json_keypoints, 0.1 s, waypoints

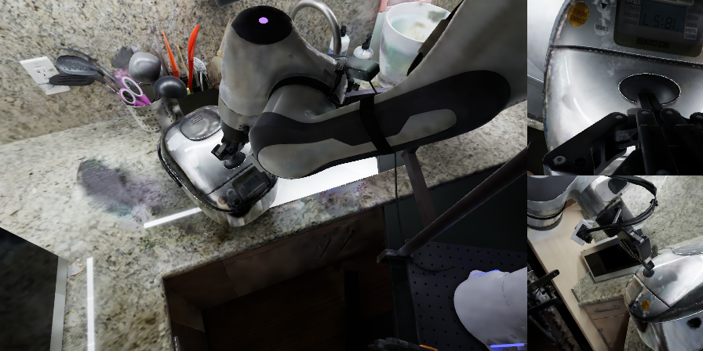R 618 -220 370, 21 -15 -97, 54 84 -1, 0. Camera 503 154 876, 7 -54 -84, -99 -13 0
{"arm": {"points": [592.5, -202.2, 486.5, 612.4, -228.2, 370.6, 623.1, -211.3, 370.4]}}

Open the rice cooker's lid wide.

{"arm": {"points": [591.8, -202.0, 476.5, 611.9, -226.2, 360.3, 622.3, -208.7, 360.2]}}
